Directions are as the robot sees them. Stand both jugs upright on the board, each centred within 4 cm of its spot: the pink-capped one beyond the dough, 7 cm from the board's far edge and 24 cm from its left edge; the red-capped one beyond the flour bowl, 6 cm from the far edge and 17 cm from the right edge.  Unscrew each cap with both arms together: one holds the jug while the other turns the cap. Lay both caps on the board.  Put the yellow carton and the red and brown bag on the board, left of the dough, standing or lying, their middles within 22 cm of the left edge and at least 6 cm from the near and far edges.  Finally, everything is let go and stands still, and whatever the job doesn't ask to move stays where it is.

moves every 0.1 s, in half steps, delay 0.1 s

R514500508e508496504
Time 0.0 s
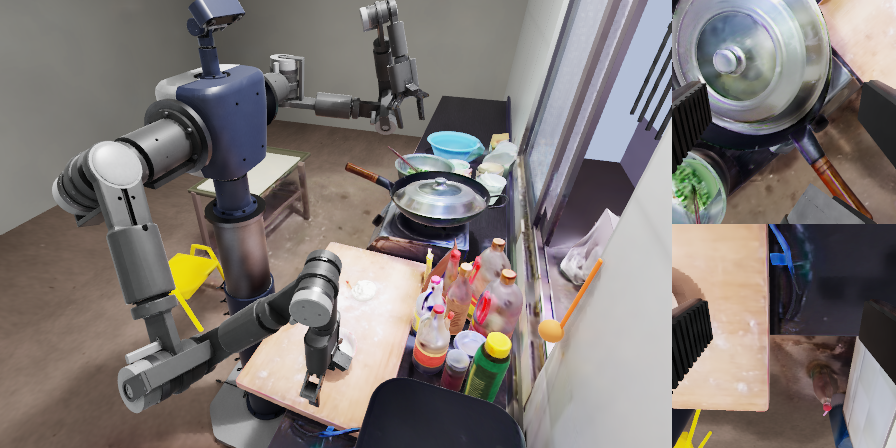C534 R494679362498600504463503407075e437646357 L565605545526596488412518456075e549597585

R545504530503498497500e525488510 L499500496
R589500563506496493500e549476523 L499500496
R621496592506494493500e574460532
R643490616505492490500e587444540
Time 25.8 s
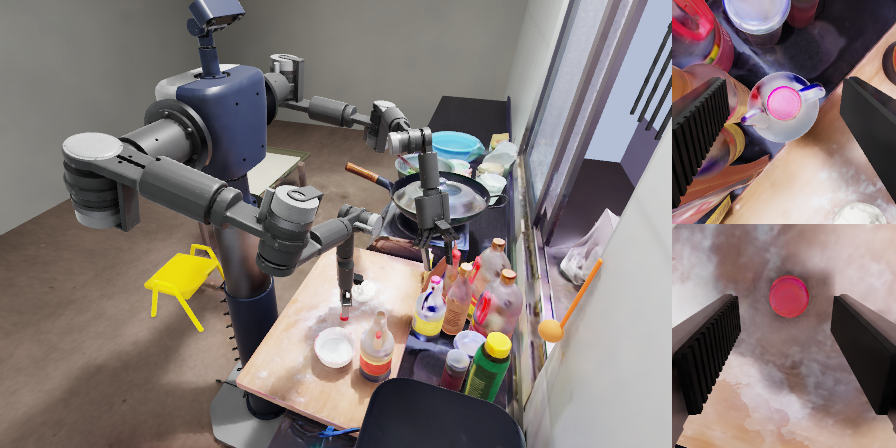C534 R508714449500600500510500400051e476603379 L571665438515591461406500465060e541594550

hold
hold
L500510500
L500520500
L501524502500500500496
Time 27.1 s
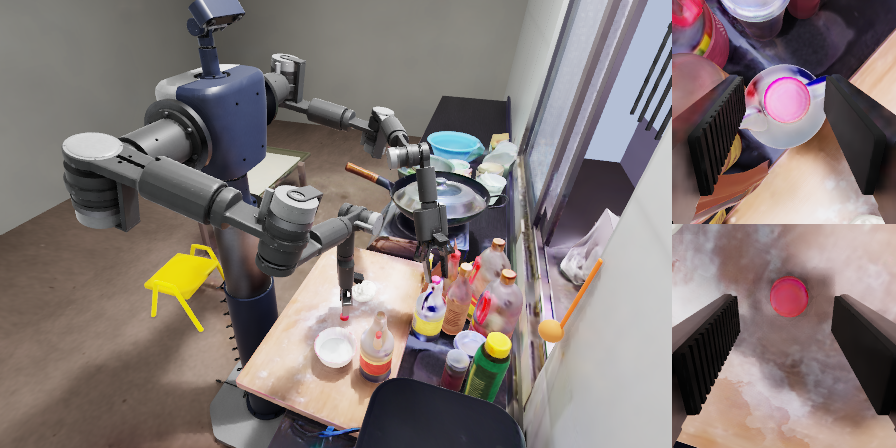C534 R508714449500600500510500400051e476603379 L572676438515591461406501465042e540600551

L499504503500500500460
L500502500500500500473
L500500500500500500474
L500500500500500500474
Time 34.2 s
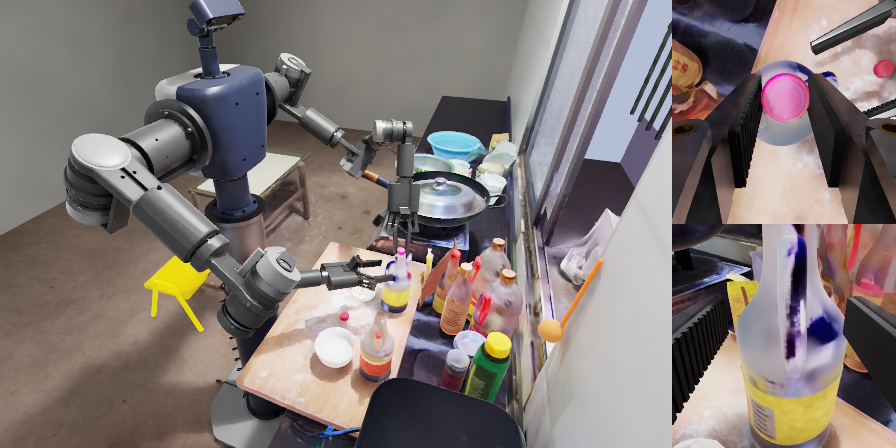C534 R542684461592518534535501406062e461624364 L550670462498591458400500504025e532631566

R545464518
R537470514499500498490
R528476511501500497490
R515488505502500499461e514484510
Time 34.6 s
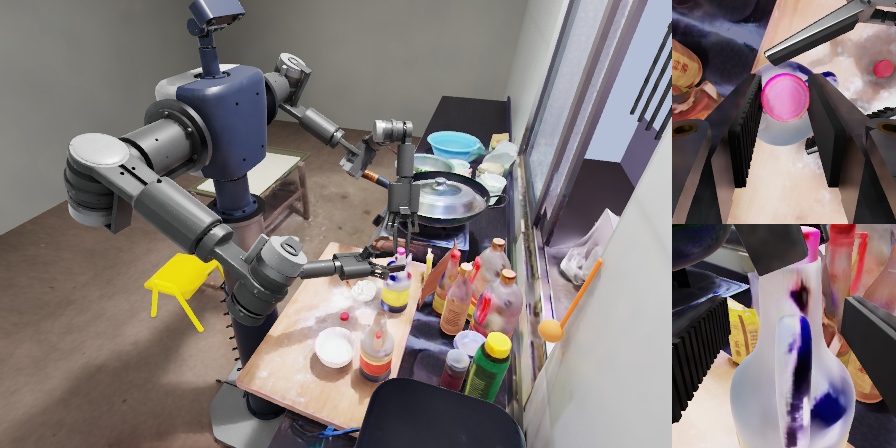C534 R551678464592517534535500406051e465619367 L550670462498591458400500504025e532631566

R504496500500500500469e511488507
R500498504497498499482
R499500503500500500489
R500500500500500500489
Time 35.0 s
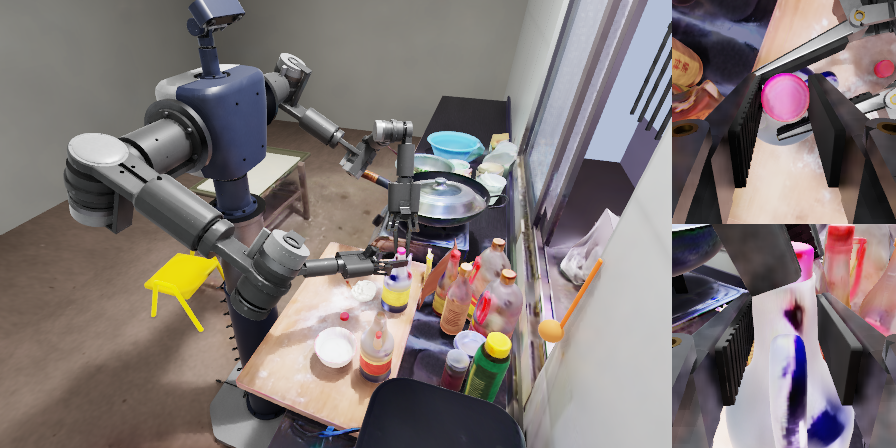C534 R552677464593517534534501406033e466617367 L550670463498591458400500504025e532630565

R501500502500500500489
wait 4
L500500500513500500514
L500500500525500499509
L501498497529500498508
L499496496529500498500
L499496496526500497500
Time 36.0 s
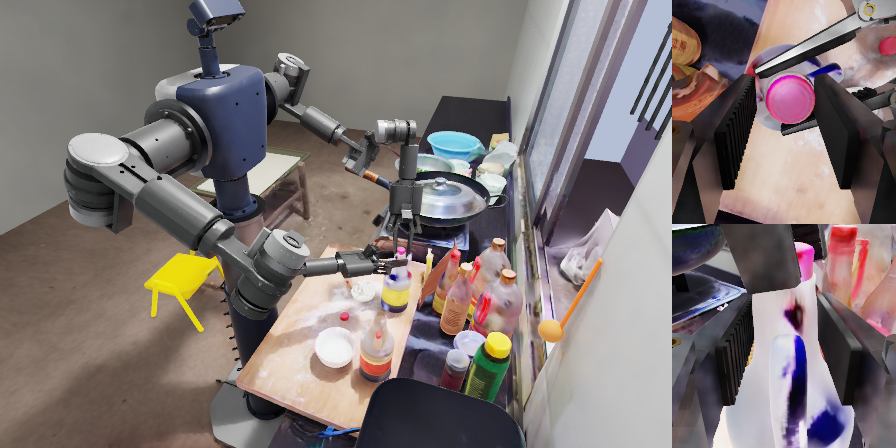C534 R552677464592517534535500406033e466617368 L550670463499597475400500504032e534622556

L500494496526500497500e501430440
L499494496529500498500e497424435
L506492500528500496500
L502494495516500498467
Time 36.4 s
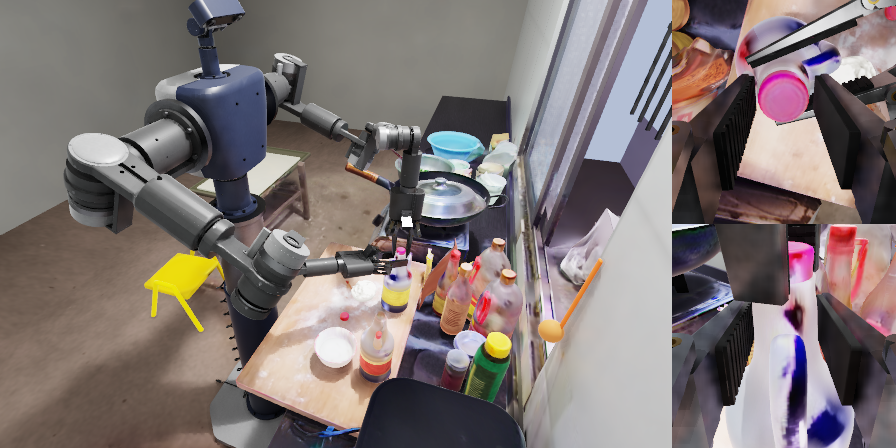C534 R552677464592517534534500406033e466617368 L550671464499600496400500504033e533610543

L500496496504500499467
L499498498500500500475
L498500501500500500476
L500500500500500500476
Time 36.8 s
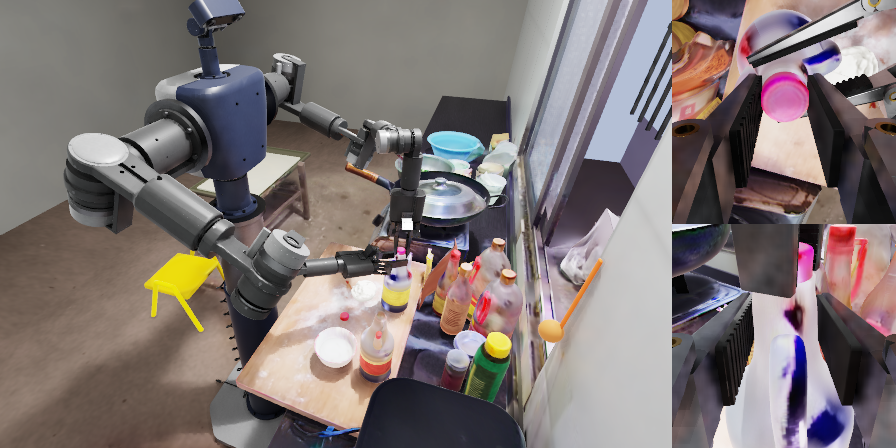C534 R552677464592517534534501406033e466617368 L550670463500600501400500504025e531606538

hold
L500498500500458500490
L500498500500416500490
L497498499500408500490e503496503
L497498499500408500490e506492504
L504498500499410498490
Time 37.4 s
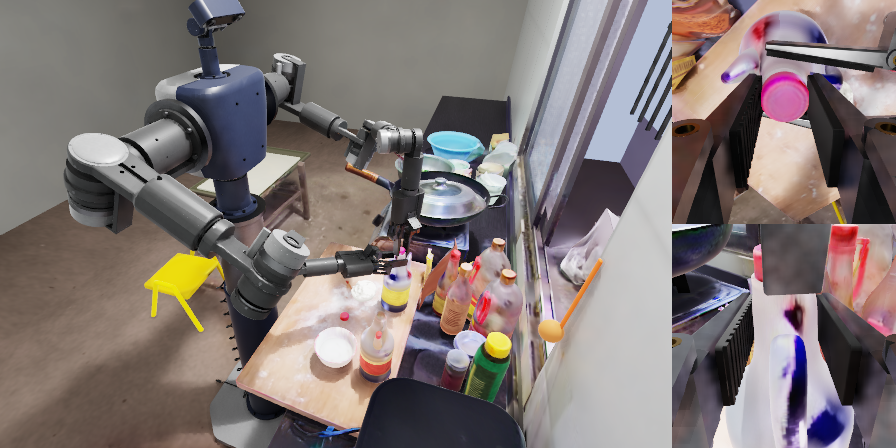C534 R552677465592517534535501406033e466617368 L550670464500600501422501438025e531607538

L500498500500410500490
L498498501501410502490
L497498497500410500490e503494503
L497498497500410500490e506492504
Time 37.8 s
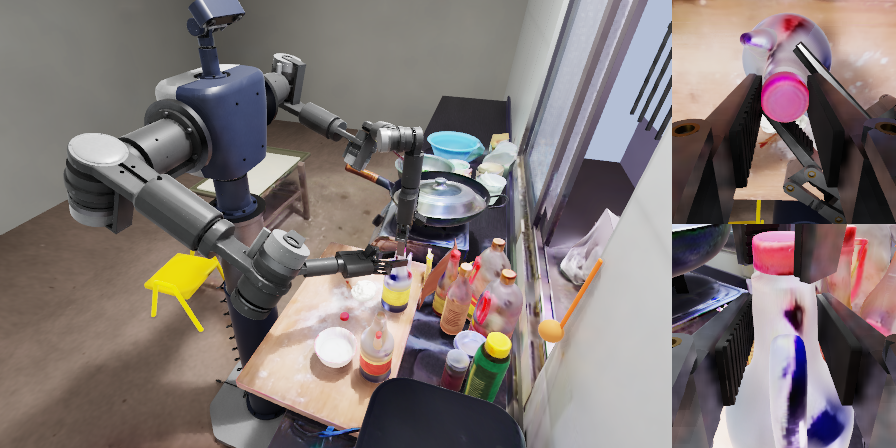C534 R552677464592517534534501406033e466617368 L550670463500600501474501403025e530607537

L503498503499410498490
L500494500500452500490
L499490498500494500490
L502484499e514474508
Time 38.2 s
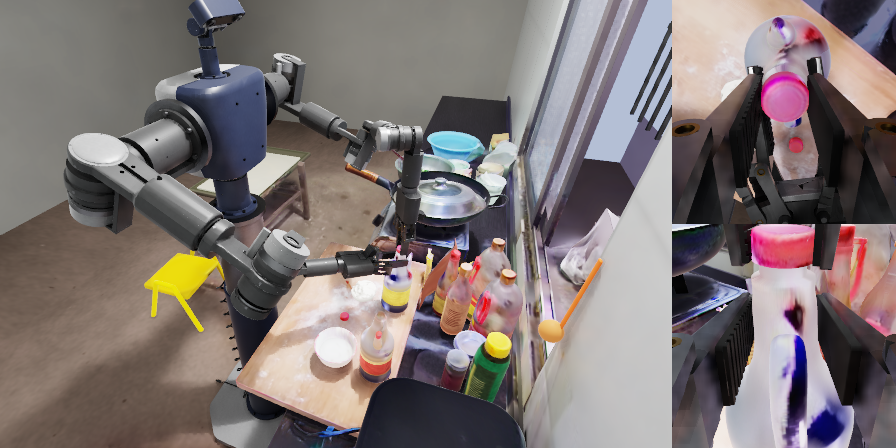C534 R552677464593517534534501406033e466617368 L550669463501600501522501402025e531606537

L500480500e516466509
L508486504
L504496500
hold
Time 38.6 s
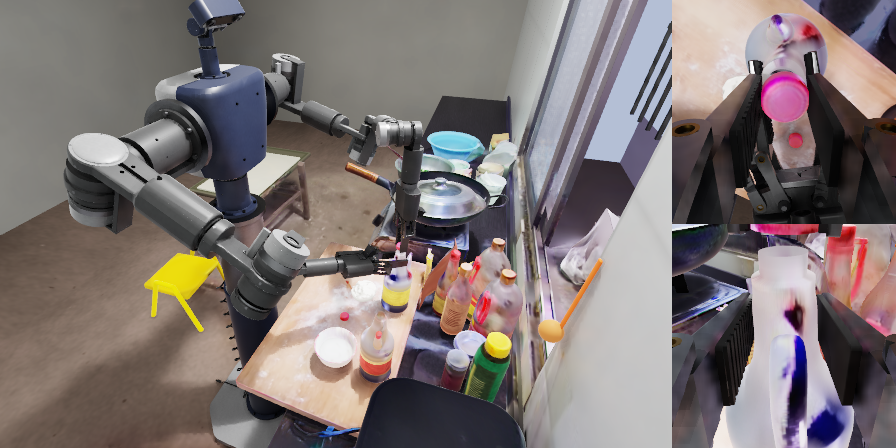C534 R552677464593517534534501406032e466617368 L550666463501600501522501402025e532602538

hold
R500500500500500500525
R500500500500500500525
R500500500500500500520
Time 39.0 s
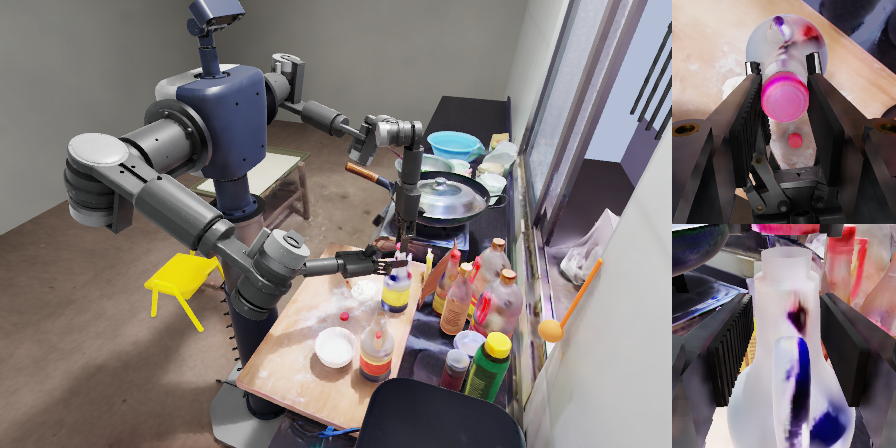C534 R552677464592517534534501406044e466617368 L550666463501600501522501402025e532602538

R500500500500500500505
hold
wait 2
R483486494500500500507 L502486518500516500490
R468472488500500500507 L505472537500532500490
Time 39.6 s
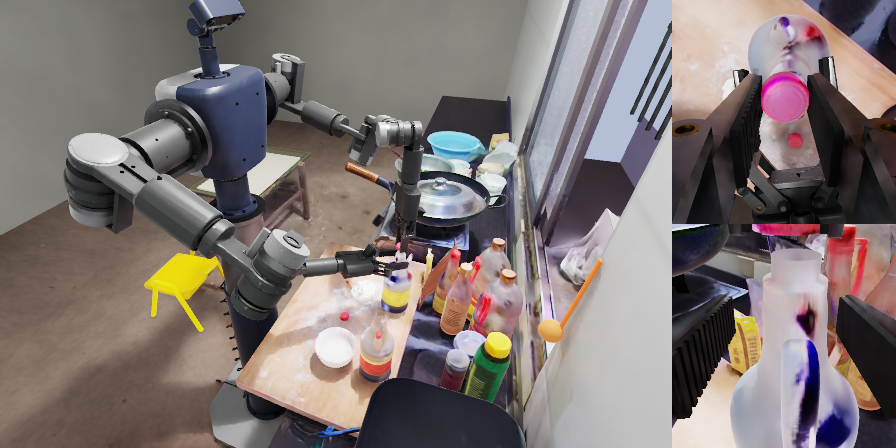C534 R551676465592517535535501406056e466617367 L550665464501600501519501402025e533602539

R455460482500500500505 L511460553500534500490
R447452479 L515452565500534500490
R447454479 L517452562498534501490e537472561
R450456480e502460478 L514454561498534501490e533470560
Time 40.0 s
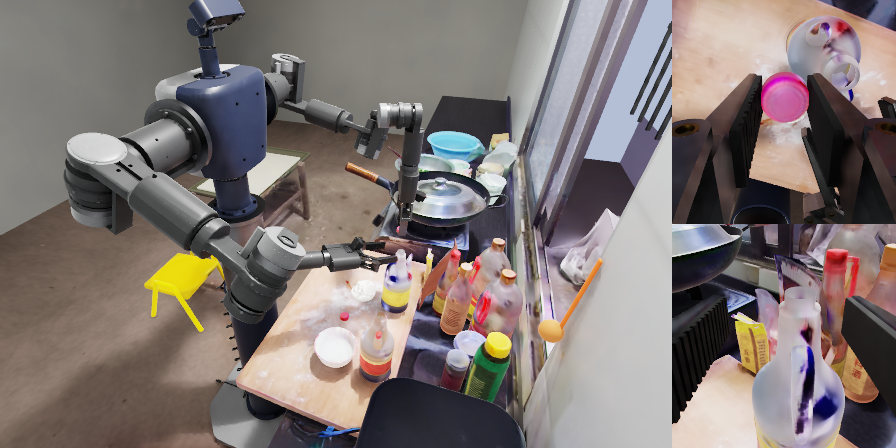C534 R540667461592517535535501406061e465612362 L551656476499600500489500401025e539600548

R472474487e507470491 L514472538501518497490
R494490500 L508494510
hold
hold
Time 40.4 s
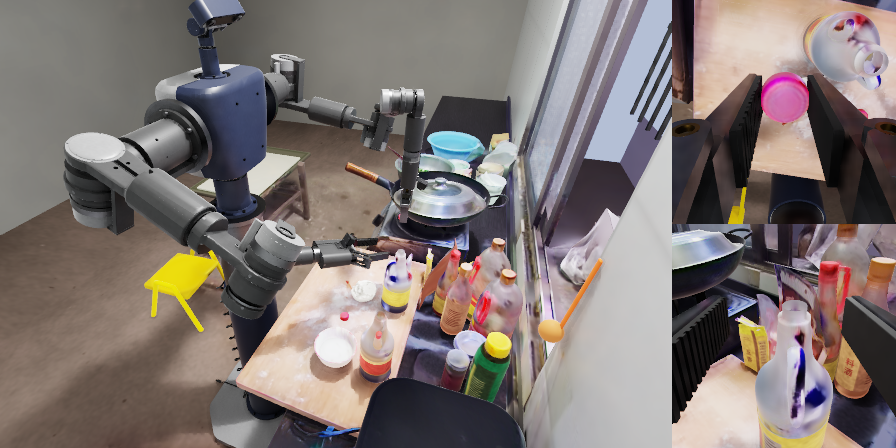C534 R536663460592517535535501406061e466608360 L553652481500600501481501402025e542597554

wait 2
L504518500498502501490e500510506
L513568501498510501490e500534517
L521630509500518500490e497564531
L517682524502526499490e491586544
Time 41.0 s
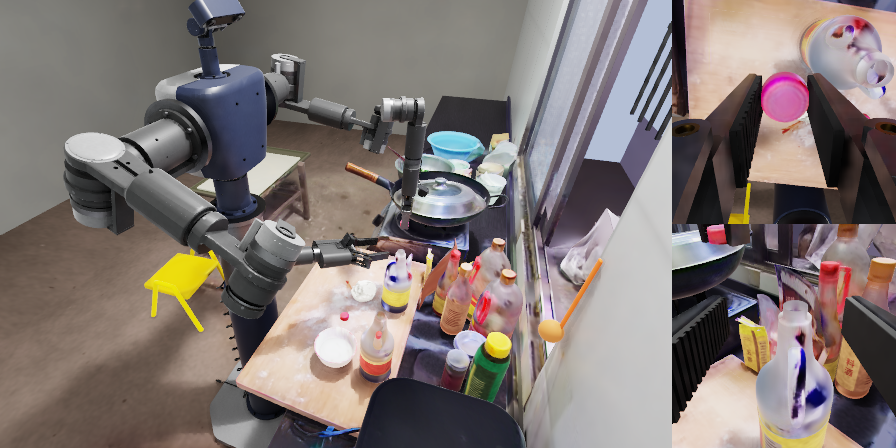C534 R536663460592517535535501406061e466608360 L556665480501600499472499404025e541604558

L506712538503532501490e483598553
L490720555503534501490e477600558
L474702563505534502490e472590557
L466664559505530502490e474570544
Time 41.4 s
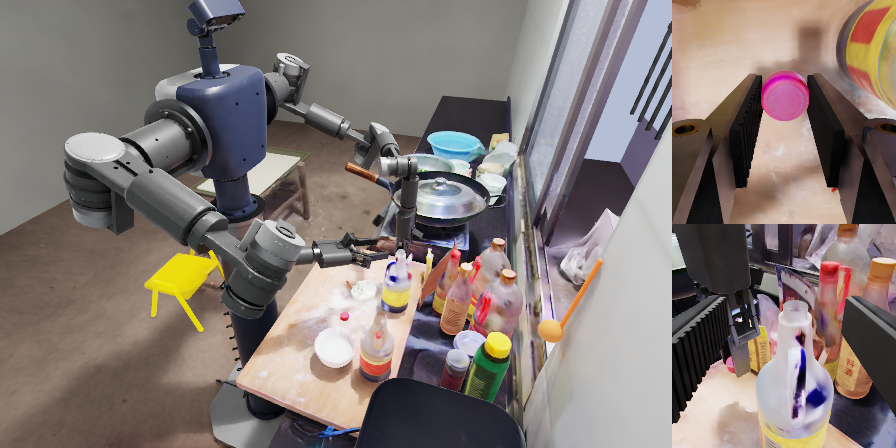C534 R536663460592517535535501406061e466608360 L556704487502600499450500413025e538620566

L474602539503518503490e481544530
L487540522503506501490e492518514
L498508505
hold
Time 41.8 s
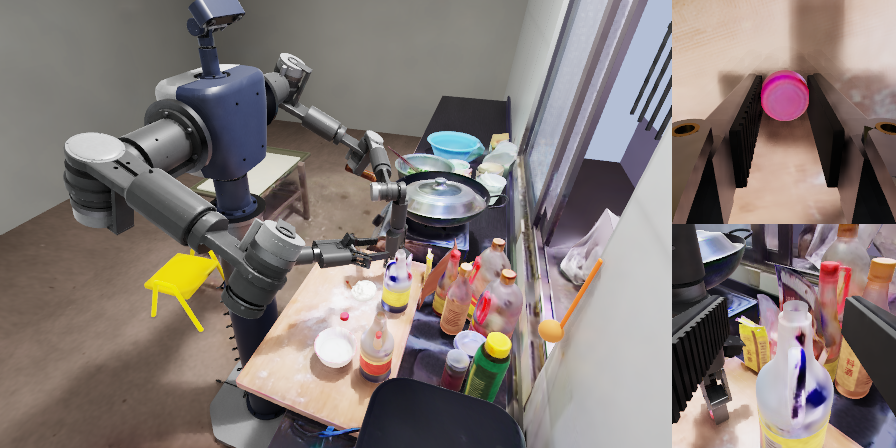C534 R536663460592517535535501406061e466608360 L552722494500600501440501420025e535629572

hold
hold
L500504500
L500508500
L500508500
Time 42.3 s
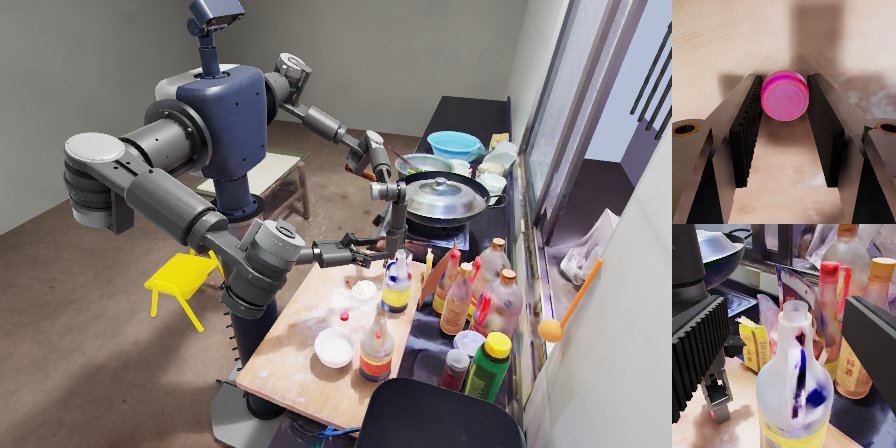C534 R536663460592517535535501406061e466608360 L552722494501600500441501420025e535629572

L500506500
L498504501500500500518
L498500501500500500518
L500500500501500502516
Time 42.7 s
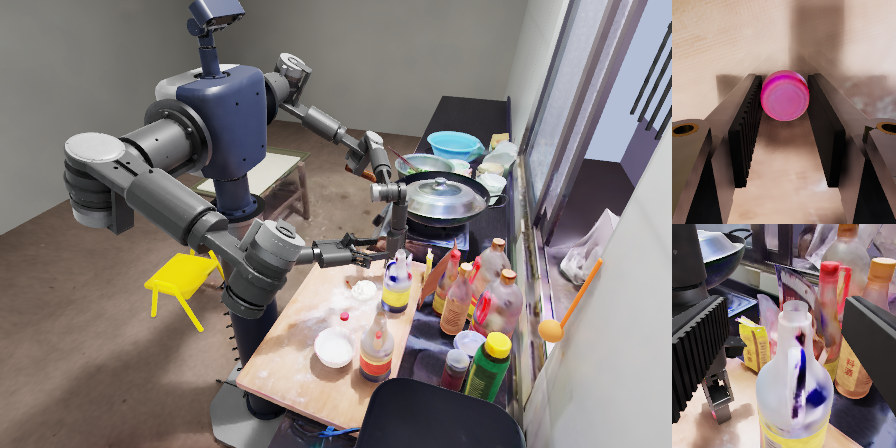C534 R536663460592517535535501406061e466608360 L552723494501600501441501419031e535629572

L500500500500500500505
hold
hold
hold
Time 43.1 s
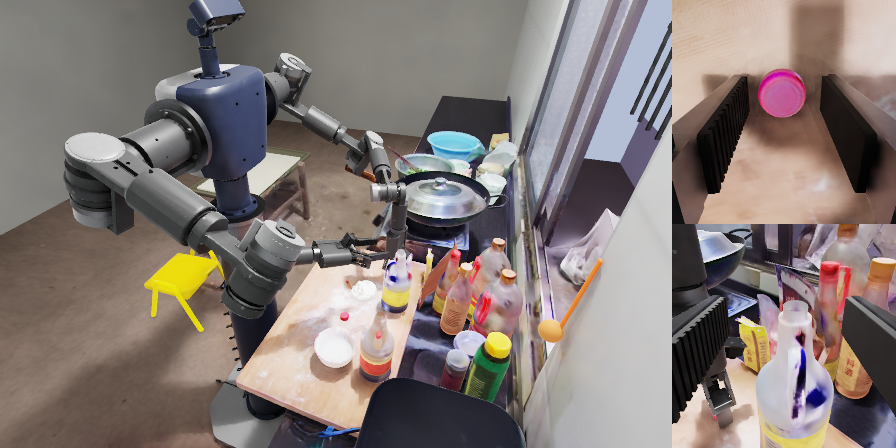C534 R536663460592517535535501406061e466608360 L552723494501600500441501420040e535628572

L506470498496514500500
L514440497492530496500
L518428496492534495500
L519424495490534495500
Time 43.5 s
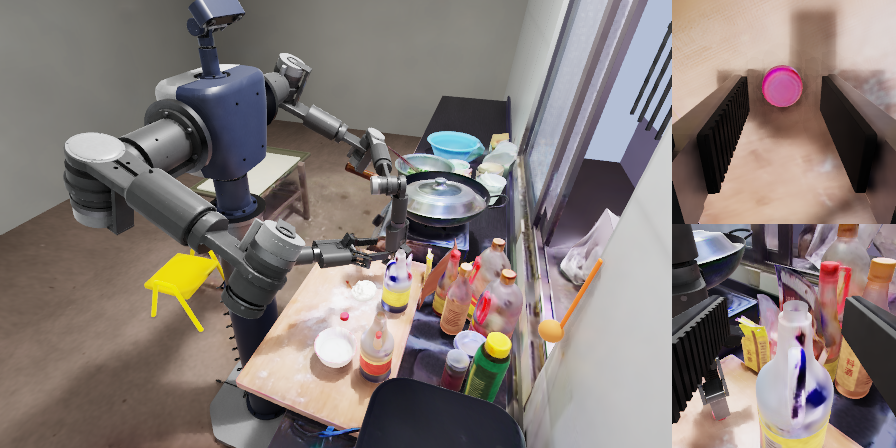C534 R536663460592517535535501406061e466608360 L553716493502600497429499429040e537626575

L520424497490532495500
L521424499492532495500
L523426494492534495505
L529428491490534495505
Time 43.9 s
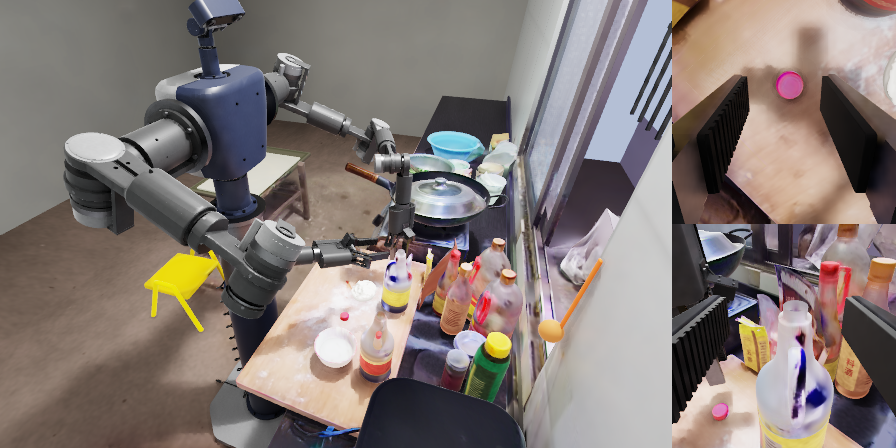C534 R536663460592517535535501406061e466608360 L556700492503599490413497451041e541619581

L537436491490534495500
L545440490490532495500
L553446487490532495500
L558450485492532495500
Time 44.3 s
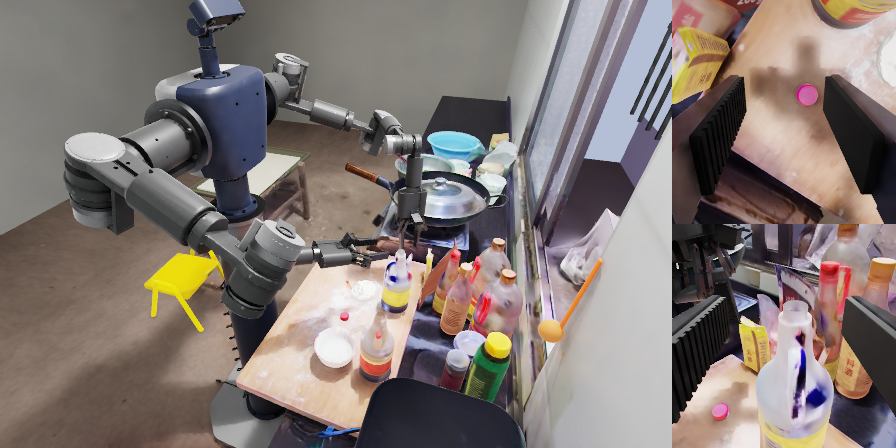C534 R536663460592517535535501406061e466608360 L565686489501598481402497481043e545610583

L562452483492532495500
L564454483490532495500
L564454483490532495500
L564454483490532495500
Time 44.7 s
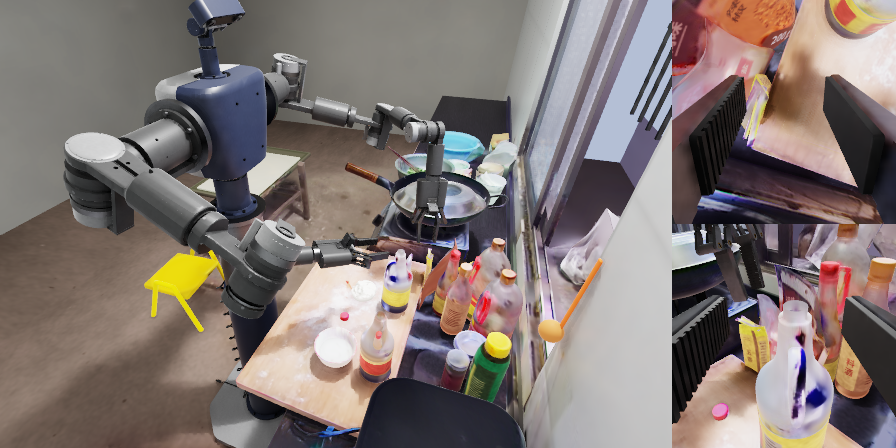C534 R536663460592517535535501406061e466608360 L578677487498597474400500508043e547604581

L563454481490532495500
L561454480492532495500
L561454480492532495500
L561454480490532497500
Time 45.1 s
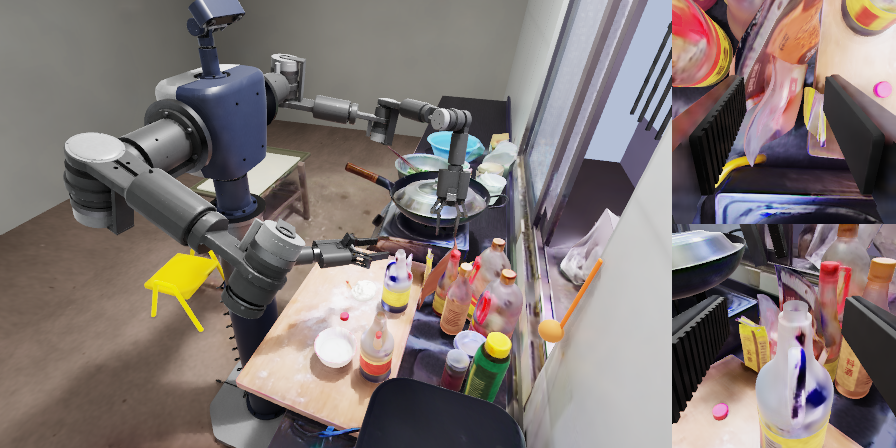C534 R536663460592517535535501406061e466608360 L590669483494595469405504532043e547598575

L535472485495516498500
L510490492
hold
hold
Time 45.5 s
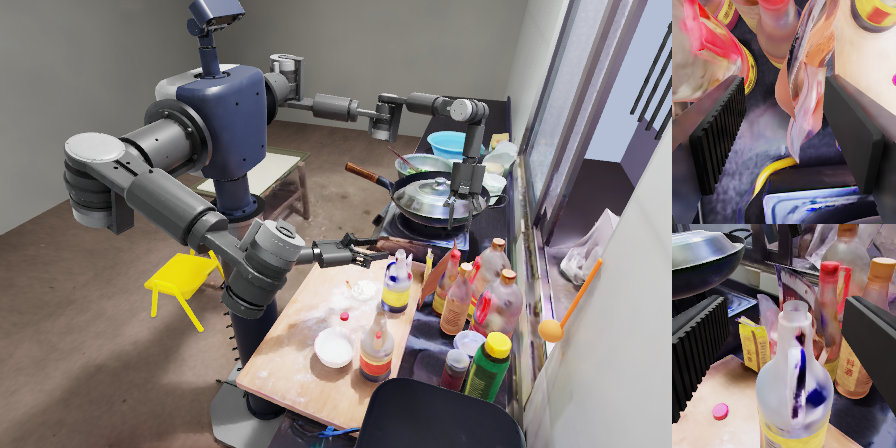C534 R536663460592517535535501406061e466608360 L596663481492594467409507542044e547593567

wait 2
L498510494
L496518489
L495522487
L494524489
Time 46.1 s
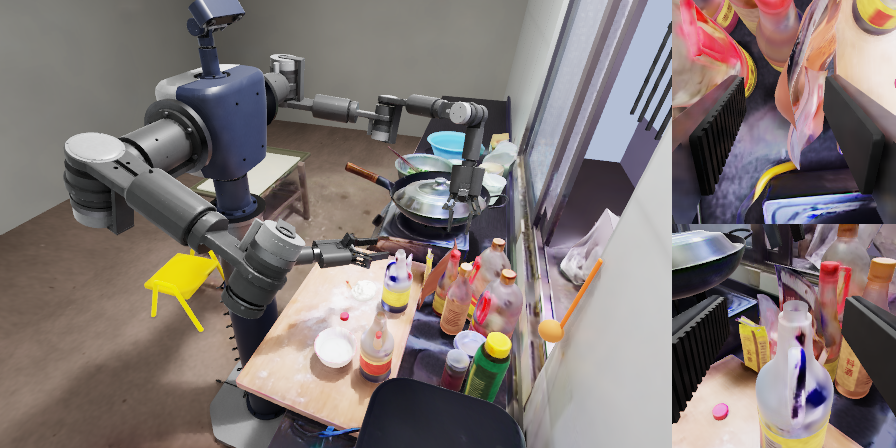C534 R536663460592517535535501406061e466608360 L595665479492594466409507541044e546593566

L493524488
L495524487
L495524487
L494524489
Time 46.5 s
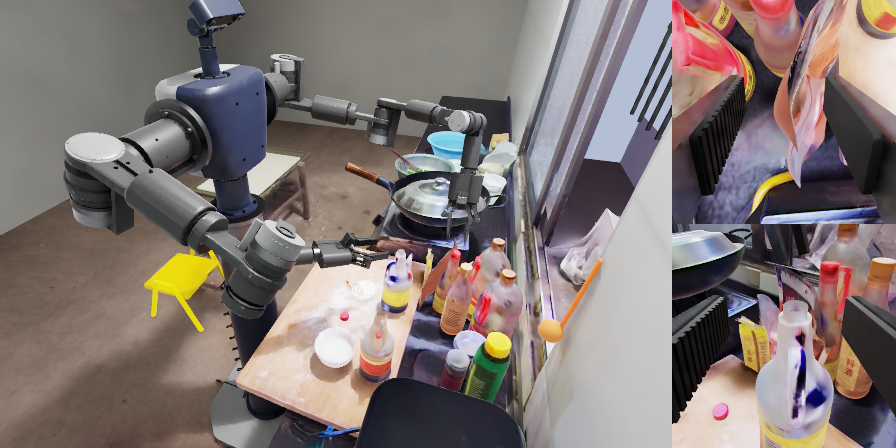C534 R536663460592517535535501406061e466608360 L594670477492594466409507541044e545596564

L495526493
L497528499
L498528501501502502496
L500528500
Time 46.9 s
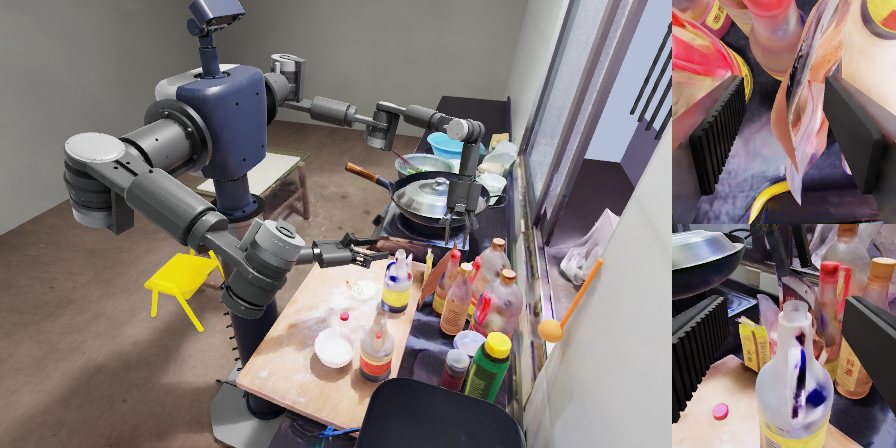C534 R536663460592517535535501406061e466608360 L594676476492594467409507542043e545598562

L499524498500500500495
L498522501
L499514503500500500460
L500504500500500500461
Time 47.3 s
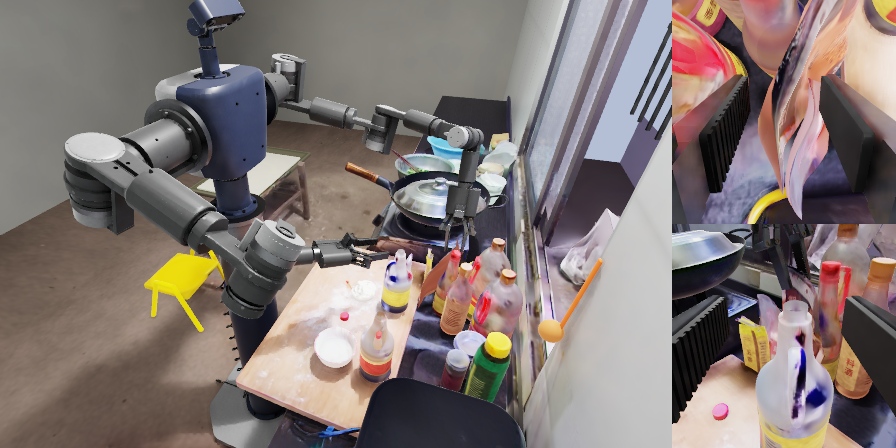C534 R536663460592517535535501406061e466608360 L594680475492594467410507542033e544600561

L500500500500500500474
L500500500500500500477
L500500500500500500477
L500500500500500500477
L500482500
L500464500
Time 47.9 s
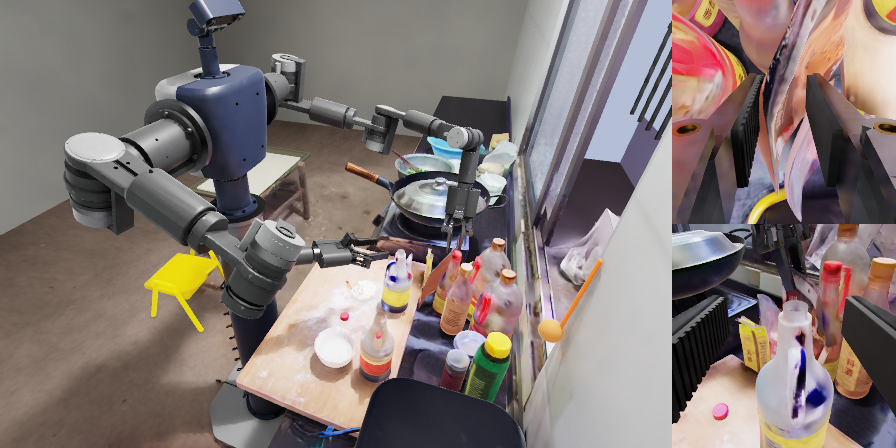C534 R536663460592517535535501406061e466608360 L593680475491594467410507542024e544600561

L502448499
L502434499
L504420499
L504410499
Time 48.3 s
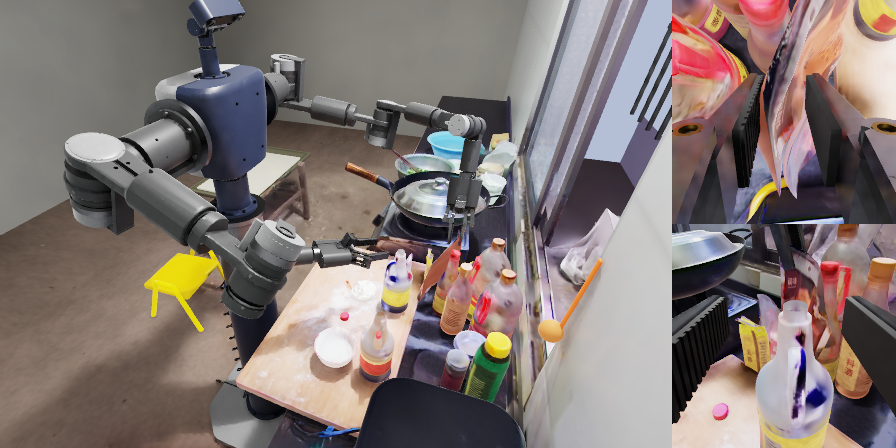C534 R536663460592517535535501406061e466608360 L593670476491594467410506542023e545595562

L503402497
L504402499
L503400503
L502402506
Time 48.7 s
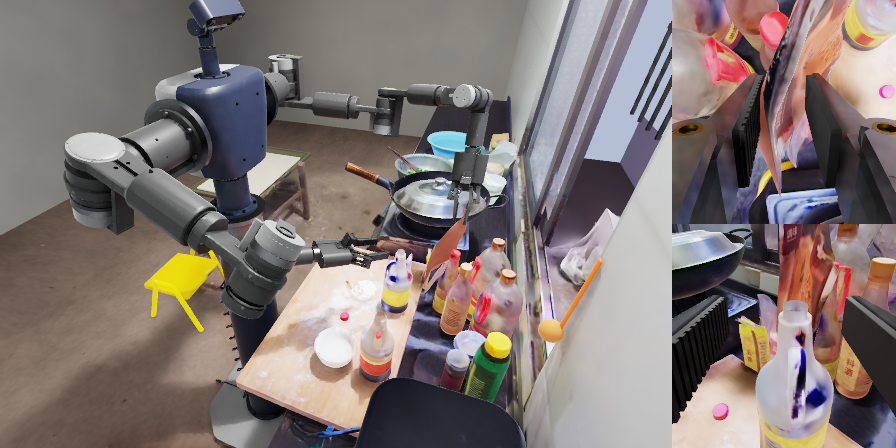C534 R536663460592517535535501406061e466608360 L593650476491594467410506542023e546585562

L498414530
L493426556
L485438569
L476446573
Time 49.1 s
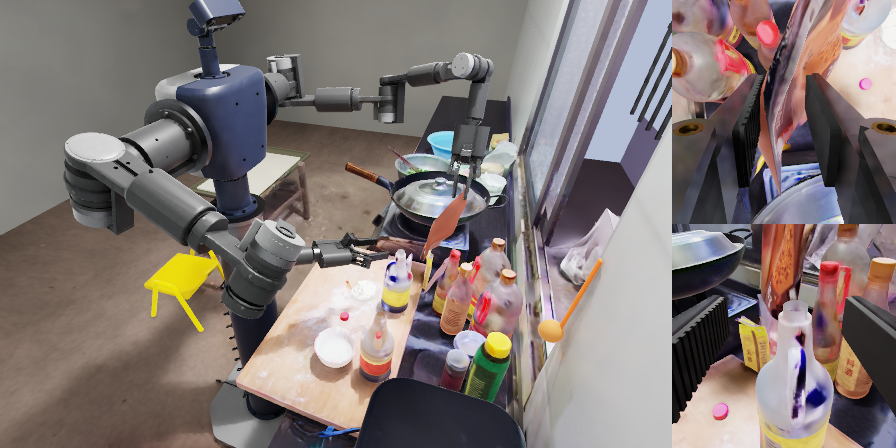C534 R536663460592517535535501406061e466608360 L591634484491594467410506542023e548578569

L465454560
L459458549
L478476527
L498494507
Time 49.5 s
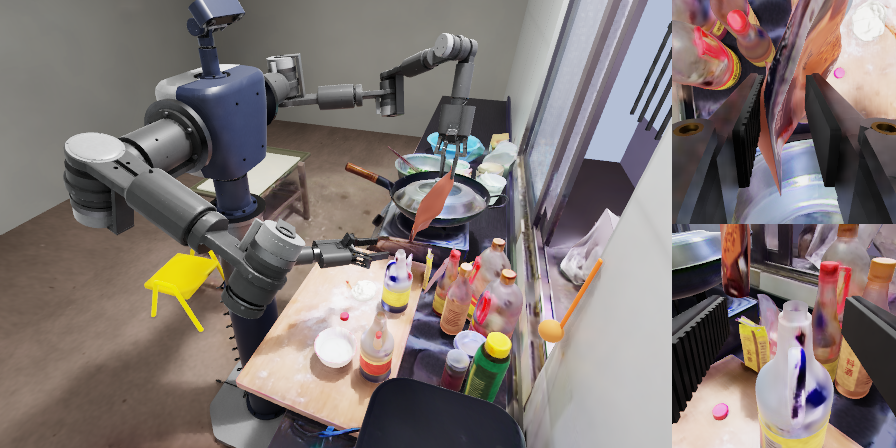C534 R536663460592517535535501406061e466608360 L583625495491594467409506542023e550577583

hold
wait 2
L487514499502506499490e500512500
L448558498506524500490e500542496
L399606499510544503490e498582494
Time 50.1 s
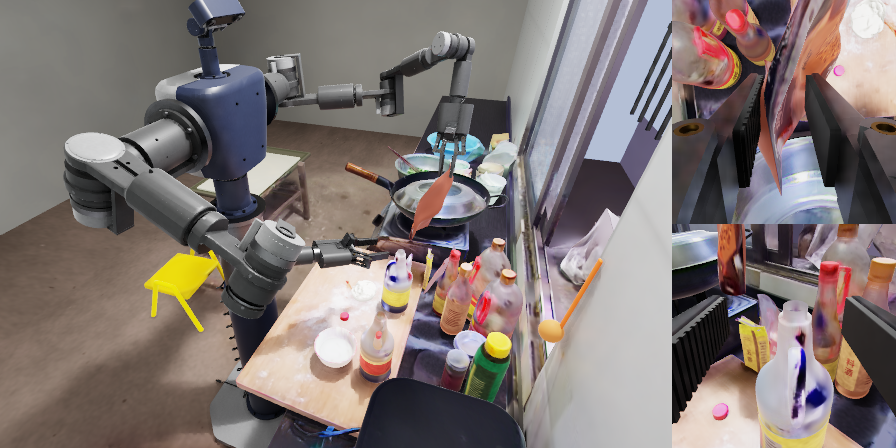C534 R536663460592517535535501406061e466608360 L581626496491594468411507546023e550580584

L359638505510560505490e491616493
L331646511507570506490e479638495
L318638520500572506490e468646499
L324616525494568507490e456640503
